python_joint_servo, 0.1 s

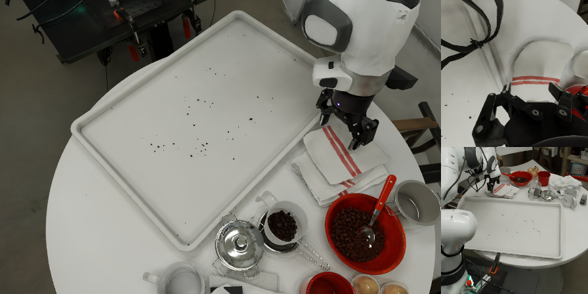R joints 18 63 -13 -73 13 146 99, 773 102 60, 19 -2 -98, 98 -10 19, 89. Camera 864 -333 648, -35 29 -89, 61 79 2
arm.servo_j([0.312, 1.100, -0.226, -1.279, 0.231, 2.544, 1.732])
arm.gripper.move(0.089)

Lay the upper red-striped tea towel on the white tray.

arm.servo_j([0.302, 1.143, -0.215, -1.218, 0.227, 2.532, 1.706])
